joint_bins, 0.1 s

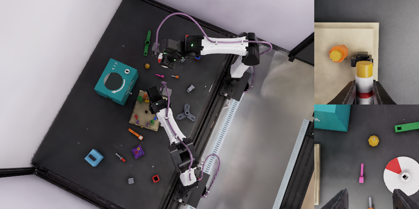R joints 22 91 84 -54 7 12, 371 -180 199, 48 6 -88, 14 -99 1, 39. L joints -42 113 84 -49 9 39, 289 5 59, 3 -26 -97, -99 -14 1, 14. Camera 192 275 1369, 9 -20 -98, -90 -43 0

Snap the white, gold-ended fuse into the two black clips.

128 128 128 128 128 128 117 128 128 128 128 128 128 0
